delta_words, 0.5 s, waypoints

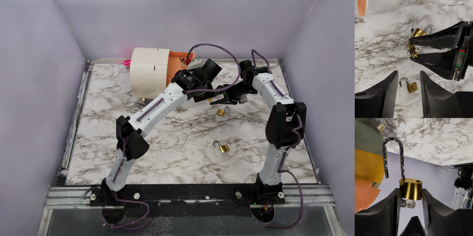R 162 805 545, -67 75 4, 22 24 -95, 31. L 121 736 519, 25 77 58, 92 -38 11, 31. Camera 962, 0 87 49, 100 0 0

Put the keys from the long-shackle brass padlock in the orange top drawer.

R right 0 tipaway 0 close 31 L right 9 down 28 away 14 tipnear 5 ccw 10 tipright 5 open 1
